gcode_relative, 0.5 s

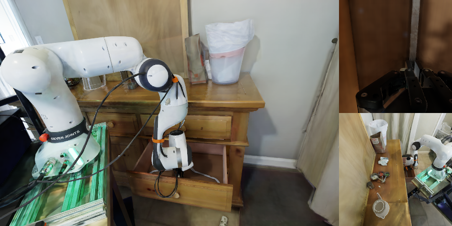R 400 46 -453, -1 -1 -100, 54 84 -1, 11. Camera 208 -583 347, 24 85 -46, 94 -32 -11

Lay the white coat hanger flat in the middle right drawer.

G91 G1 X-0.2 Y0.0 Z-0.1 A0.0 B0.0 C0.0 S0.1
